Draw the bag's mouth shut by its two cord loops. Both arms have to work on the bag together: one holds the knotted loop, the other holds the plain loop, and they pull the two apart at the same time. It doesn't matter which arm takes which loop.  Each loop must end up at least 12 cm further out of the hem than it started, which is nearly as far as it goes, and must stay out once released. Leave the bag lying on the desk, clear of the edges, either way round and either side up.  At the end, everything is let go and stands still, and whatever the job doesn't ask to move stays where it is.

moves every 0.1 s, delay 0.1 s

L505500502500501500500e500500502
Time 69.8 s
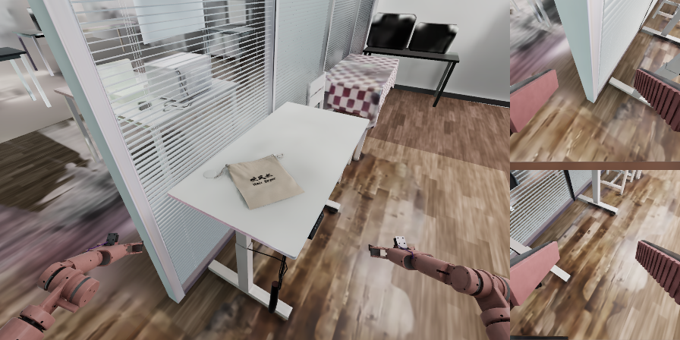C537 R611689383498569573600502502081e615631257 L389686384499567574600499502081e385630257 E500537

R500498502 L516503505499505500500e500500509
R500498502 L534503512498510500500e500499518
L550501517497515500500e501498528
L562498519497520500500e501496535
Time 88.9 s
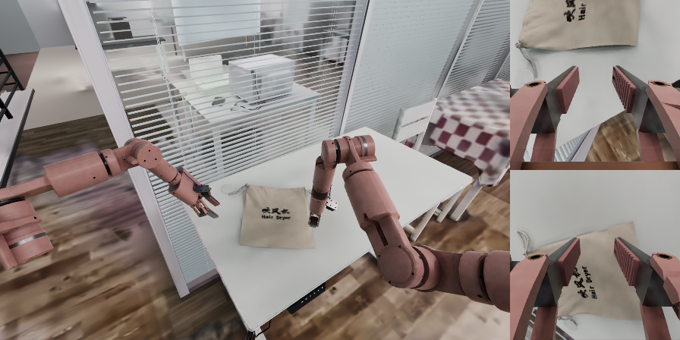C538 R552656389509596526470528409040e564589307 L470655397548585520502521402040e393579327 E500537

B509483513
B509483513
B509482512
B510482512
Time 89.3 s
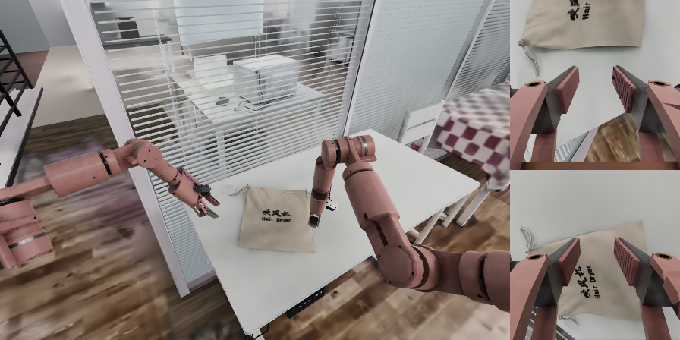C537 R547655386510596526468528410040e556587304 L465653396549585518500521402040e386578329 E500537

B510482512
B510483513
B510483513
B509483513
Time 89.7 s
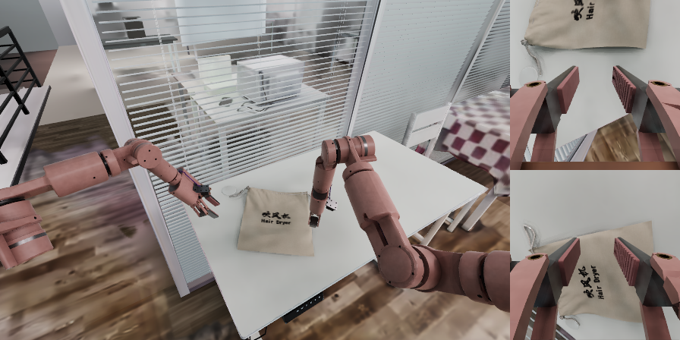C538 R552656385510596526469528409040e563588302 L470654393548585519502521402040e392579324 E500537

B509483513
B509482512
B509483512
B510482512
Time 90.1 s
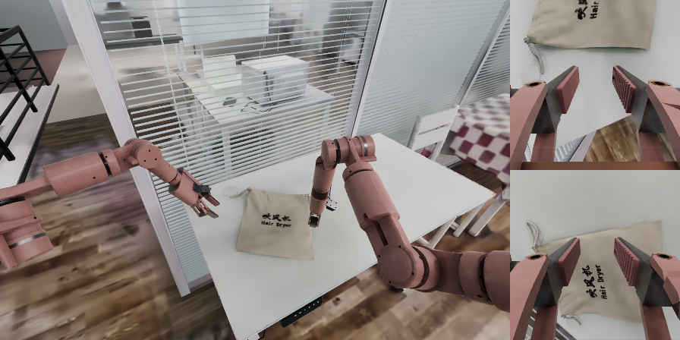C538 R549658390510596526468528410040e558590307 L467656400549585518500521402040e388581332 E500537

B510483513
B510483513
B509483513
B509482513
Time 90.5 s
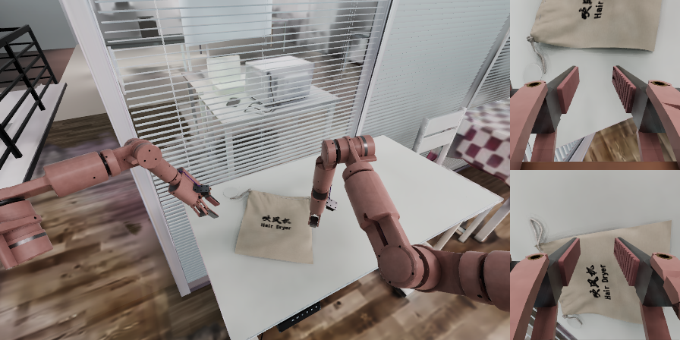C537 R552656386510596526469528409040e562588304 L469654395548585519501521402040e391578326 E500537

B509482513
B509482512
B510482512
B510483512
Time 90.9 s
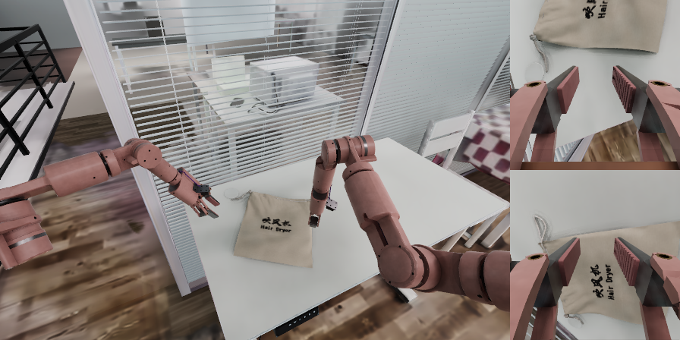C537 R551655386510596526469528409040e561588303 L468654394548585519501521402040e390578325 E500537

B510483512
B509483513
B509483513
B509483513
